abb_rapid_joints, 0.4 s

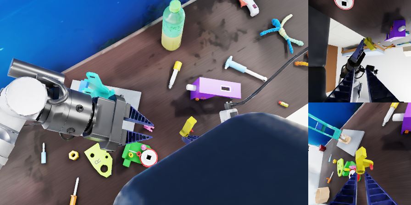R joints 26 -63 46 -139 49 30 34, 208 -141 104, 75 37 -55, -10 -76 -65, 17. L joints -63 40 -57 -84 120 75 -7, 259 -53 207, -49 -63 -60, 79 -61 -1, 27. Camera 136 6 878, 25 -15 -96, -52 -85 0
T_ROB_R: MoveAbsJ [25.9,-62.9,46.4,-139.3,49.5,29.7,33.8], vmax, fine, tool0;
T_ROB_R: g_MoveTo 17.4;
T_ROB_L: MoveAbsJ [-63.2,39.8,-56.5,-83.8,120.5,75.2,-7.2], vmax, fine, tool0;
T_ROB_L: g_MoveTo 27.2;

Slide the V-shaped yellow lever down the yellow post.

T_ROB_R: MoveAbsJ [34.3,-52.7,37.9,-130.9,88.7,14.2,51.0], vmax, fine, tool0;
T_ROB_R: g_MoveTo 0.0;
T_ROB_L: g_MoveTo 27.3;
